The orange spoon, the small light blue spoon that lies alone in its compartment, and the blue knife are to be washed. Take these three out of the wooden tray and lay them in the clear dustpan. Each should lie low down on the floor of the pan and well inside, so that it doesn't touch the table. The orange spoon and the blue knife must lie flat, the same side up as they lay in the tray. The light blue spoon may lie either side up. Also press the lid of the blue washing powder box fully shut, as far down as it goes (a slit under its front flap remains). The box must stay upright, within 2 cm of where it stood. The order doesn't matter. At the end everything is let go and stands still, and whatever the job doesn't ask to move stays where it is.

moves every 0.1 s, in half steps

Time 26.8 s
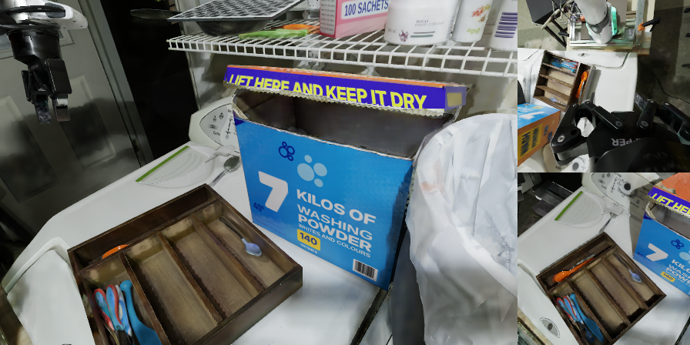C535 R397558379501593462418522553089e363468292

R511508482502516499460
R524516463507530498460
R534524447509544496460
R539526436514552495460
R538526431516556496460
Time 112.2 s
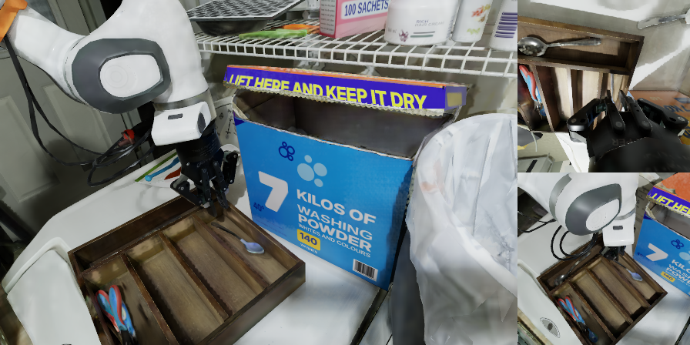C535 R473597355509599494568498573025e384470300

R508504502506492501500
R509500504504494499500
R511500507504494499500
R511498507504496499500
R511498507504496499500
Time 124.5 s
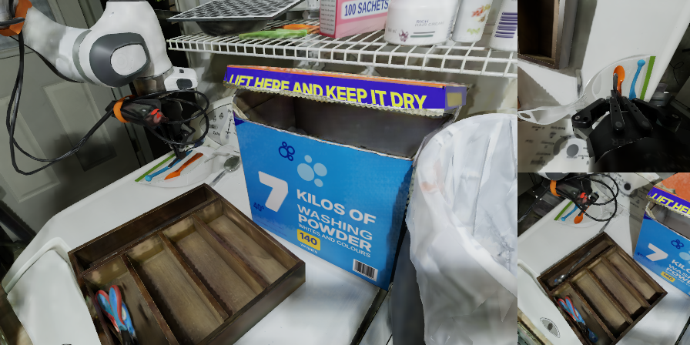C535 R443598411502600509414497551007e388474316

hold
hold
R502516500500488500493
R506534501500480500493
R506534501500482500493
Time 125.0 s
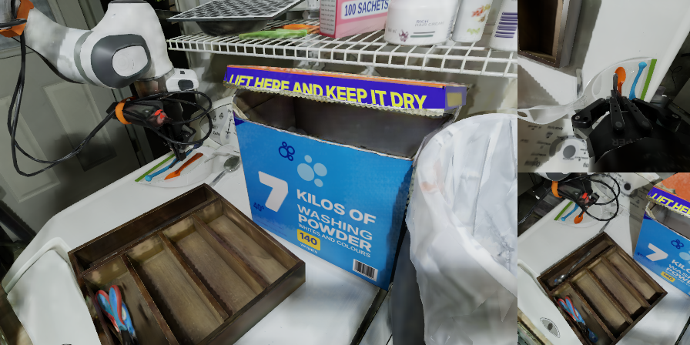C535 R443600410501600508411498546007e389475317

R507540504502488500493
R506538510504492499493
R507536512507494498493
R505526514507496498493
R505524512505498497493
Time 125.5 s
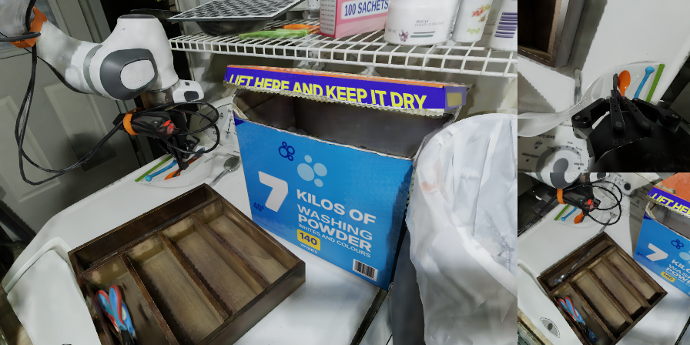C535 R443605410500600507409497541007e392476320

R504522509505500497493
R506522510505500497493
R506518510505500497493
R506518510505500495493
R508520510507500496493
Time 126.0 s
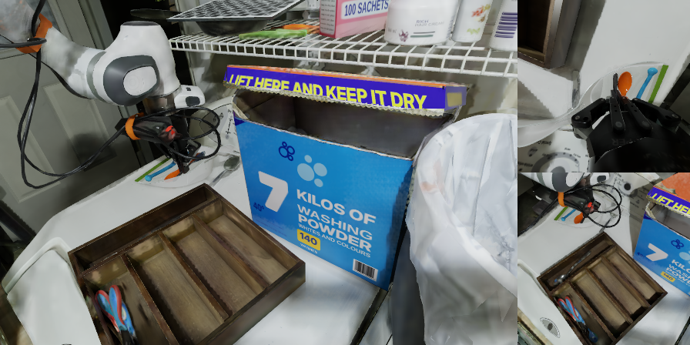C535 R443608410499600506409497541007e393477321

R508518510505500495493
R506516508505500495493
R506510508505500495493
R506506508505500495493
R507504506505500495493
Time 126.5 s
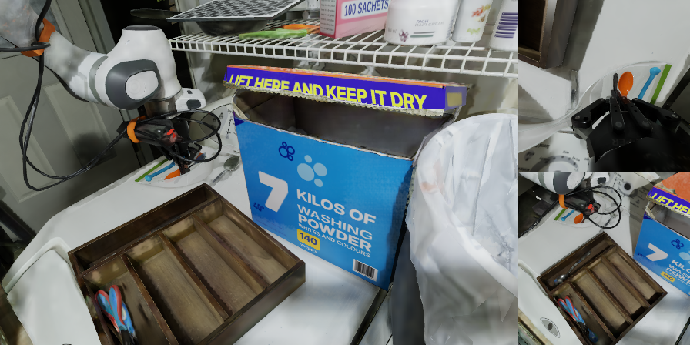C535 R443610411499600507409496541007e394478322

R507504506505500495493
R503504503
R500506498
R499504496
R499502496
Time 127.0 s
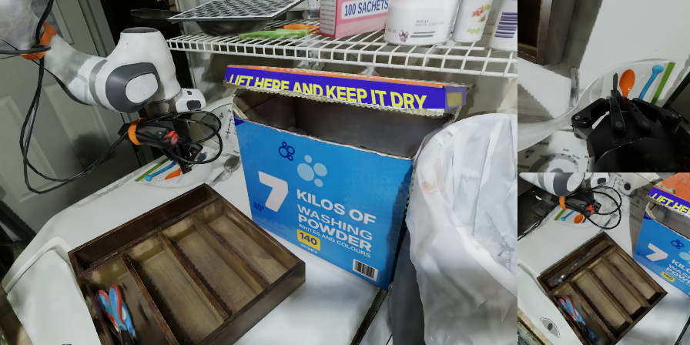C535 R443611412501600509409497541007e394478322

hold
hold
hold
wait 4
R500496498500502500514
R499496498500500500506
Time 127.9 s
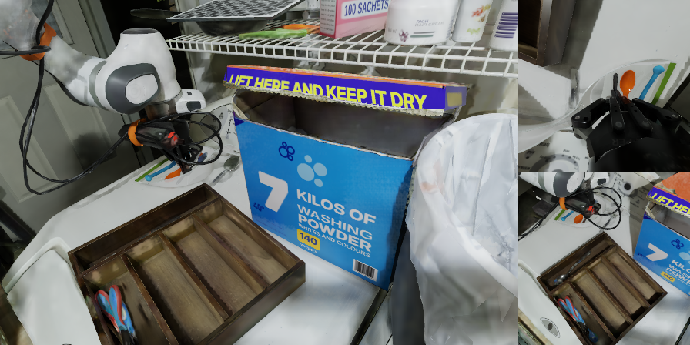C535 R444611411501600509409497541011e394478322

R498496500500500500506
hold
hold
hold
hold
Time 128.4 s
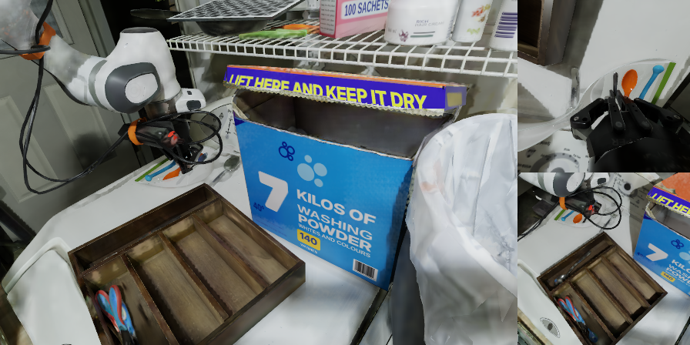C535 R444610411501600510409497541013e393478322

hold
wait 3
R498458500
R498416500
R498376500
R496352499
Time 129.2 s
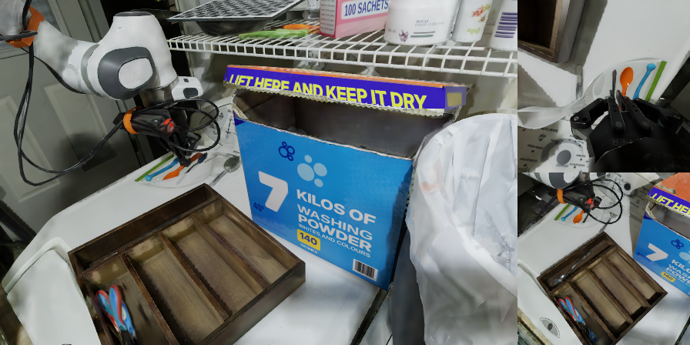C535 R444601411503600510409499541013e390475318

R497344495
R500346492
R509354482499504506500
R522360471499506506500
R538368456500510506500
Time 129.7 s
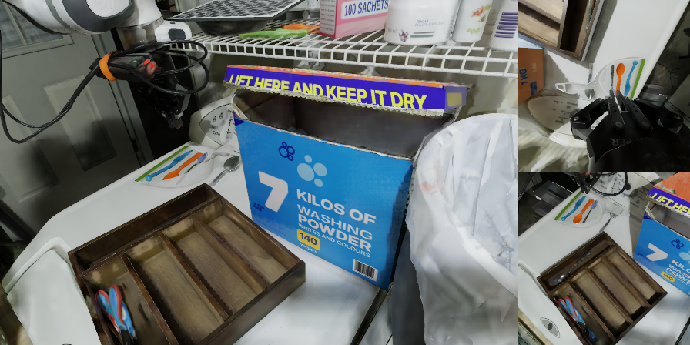C535 R447572407505599509410501544013e380470306

R549374446500514506500
R555378440500516506500
R558380436500516506500
R557380438502514507500
R557380438503514505500
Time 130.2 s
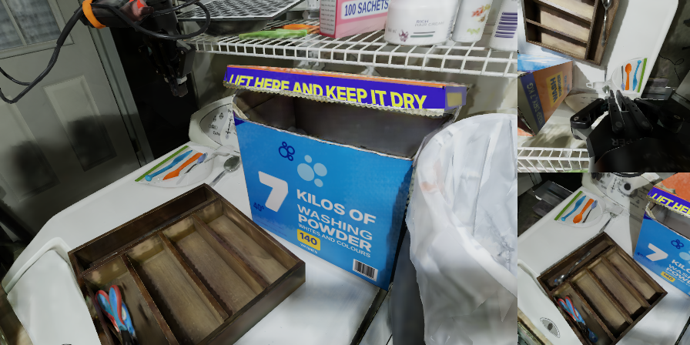C535 R458550394507599508416501555013e375469298

R559380439503514505500
R563382440501512504500
R574394438501512504500
R584404437501514504500
R589428442499508504500
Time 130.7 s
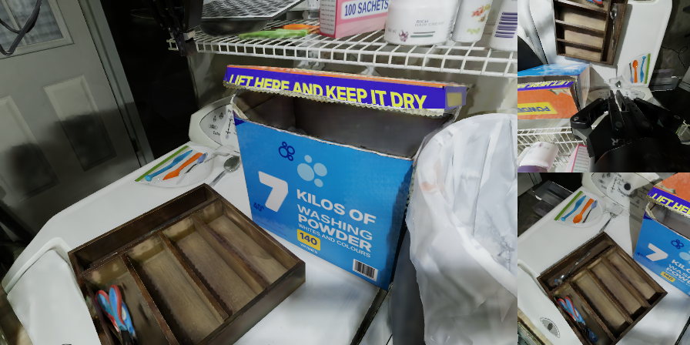C535 R470529380509599509424501565013e374468294

R589448451
R587464460497496505500
R591482468497492505500
R597490469497492505500
R598496472497492505500
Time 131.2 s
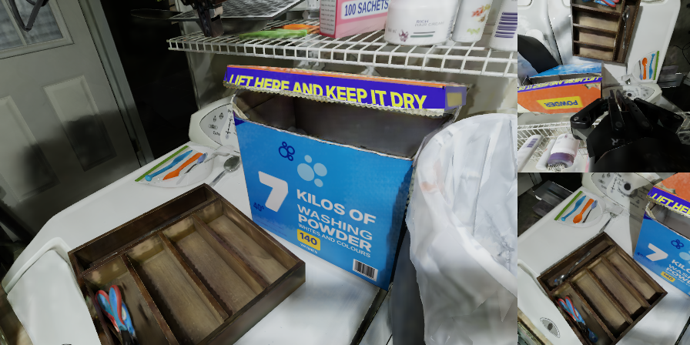C535 R484522368509599509426501567013e379469296

R600500472499492506500
R598502473499492506500
R593504476499492506500
R571504489500492506500
R561504495500492506500
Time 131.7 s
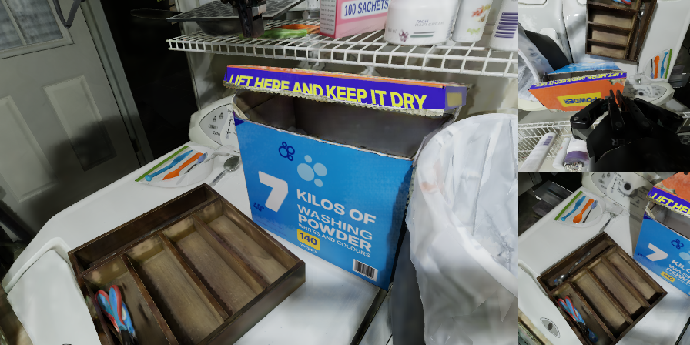C535 R498522360510599507426503567013e386470299

R553504501502492507500
R549502502502492507500
R547502502502492507500
R542504505502492507500
R537504508502492507500
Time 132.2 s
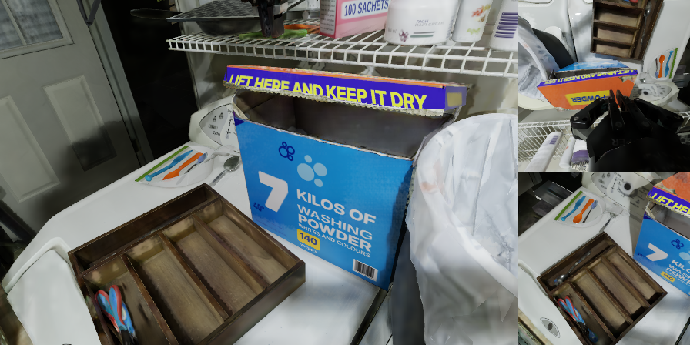C535 R505522357510599506426503567013e391471301

R533506508502492507500
R531506508502492507500
R531506508505492505500
R529506507505492505500
R524506510505492505500
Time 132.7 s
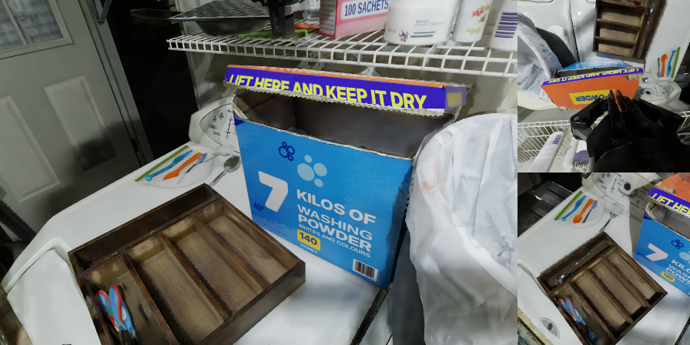C535 R508522356509599506426503567013e393472302

R521504514503492505500
R516504517503492505500
R514506516503492505500
R514506516502492507500
R513506516502492507500
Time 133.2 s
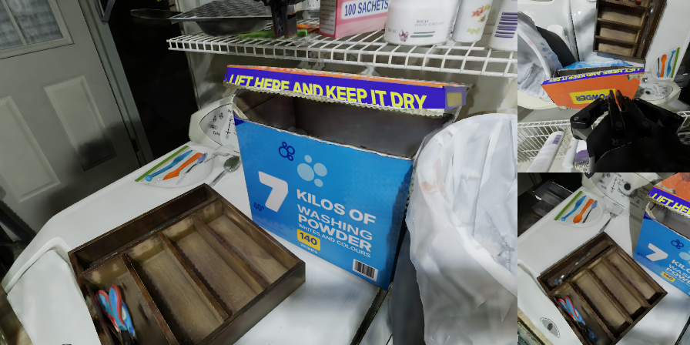C535 R508522356508599507425502566013e394473303

R515504514503494505500
R514502510
R509498504
R502494500
R498492500
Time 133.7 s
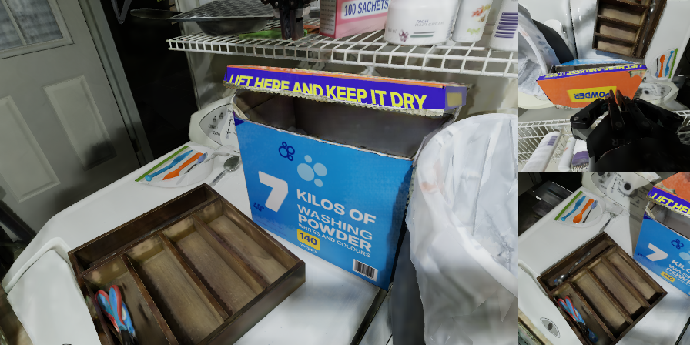C535 R511523358506599508424500565013e398474304

R496494499
R494498499
R494502499
R494502499
R494502499
R494502499
R494502499
R494502499
R494524499
R494546499
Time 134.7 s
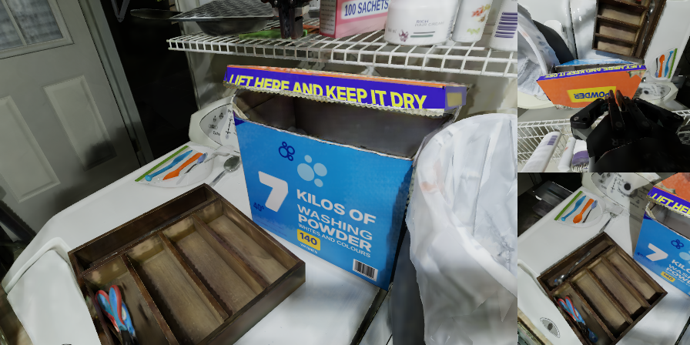C535 R510524357505600508424499565013e398474304

R498560500
R503564503
R503562503
R503554503
R503538505501500494500
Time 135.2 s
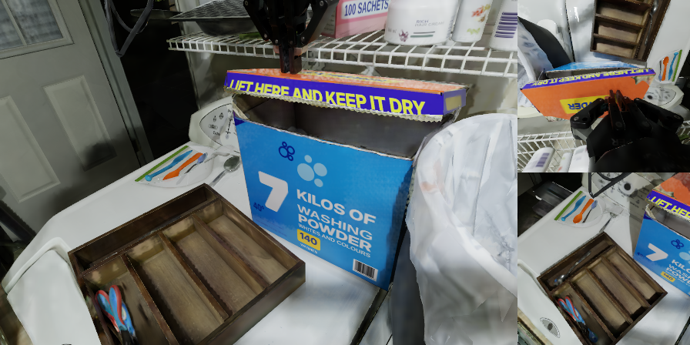C535 R510535357504600507424498565013e397474304

R503528505501500494500
R503522505502498492500
R505518505502498492500
R505518505502498492500
R504516507501498494500
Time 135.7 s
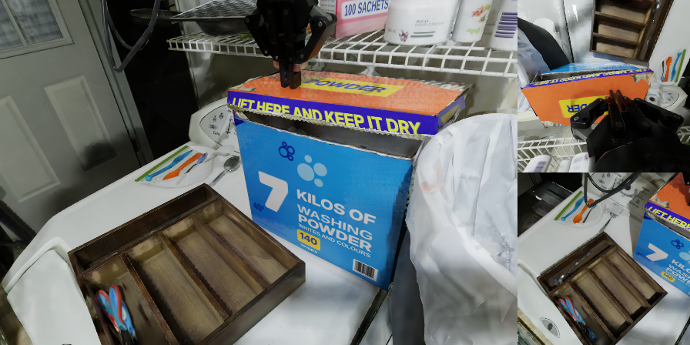C535 R510540357504600507424498565013e397474304

R504512507501498494500
R504512507501498494500
R506514508501498494500
R506512508502498492500
R506508508502498492500
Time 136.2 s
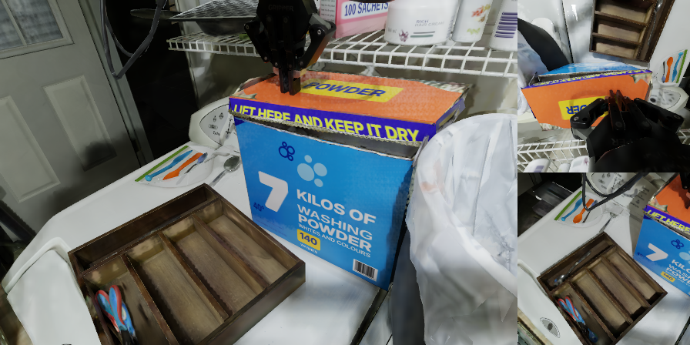C535 R509542356504600507424498565013e396473303

R506508508501498494500
R506508508
R506508508
R506508508
R505508505
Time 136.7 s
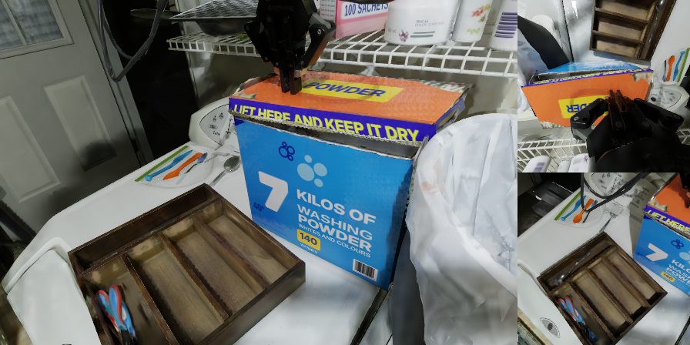C535 R510542357506599508424499565013e396473303

R503508505
R501508502
R501508502
R501508502
R501508502
R501508502
R502508500
R502508500
R502508500
R502508500
R502474500498500500540
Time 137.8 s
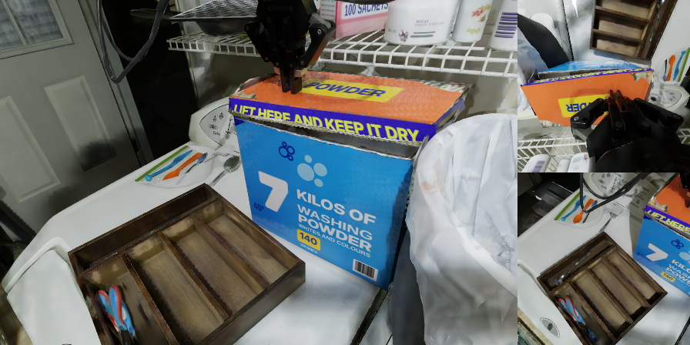C535 R510542357507599509424499565014e395473303

R502440500498500500540
R491412487498500500540
R479388470498500501540
R458396446498502501540
R448416429497502503540
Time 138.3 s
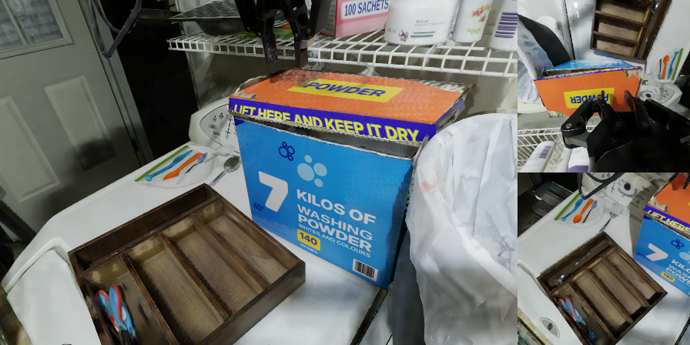C535 R508531356508599510423500564054e393472301

R448438423497502503539
R457462435495500503530
R459474442495500503521
R462480447495500503513
R463480449
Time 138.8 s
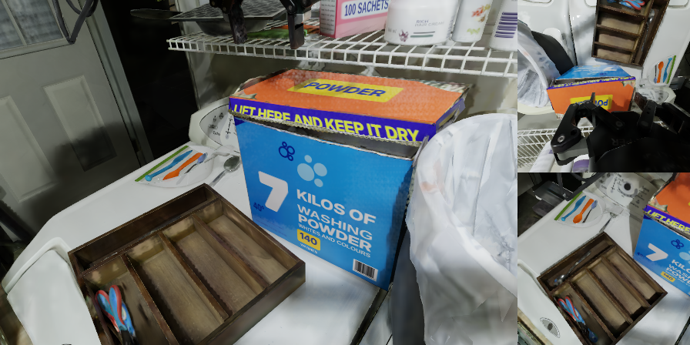C535 R502526349508599510423499564089e386470297

R467478450
R470476455
R474476458
R475476461
R475478461
